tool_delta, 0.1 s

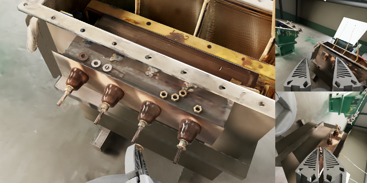R -6 640 185, -12 53 84, -48 -77 42, 16. L -289 457 135, 9 37 92, 95 -32 4, 119. Camera 1433, 0 88 47, 100 0 0

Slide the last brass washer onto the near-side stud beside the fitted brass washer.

R502499501498499492496 L500500500500500500499
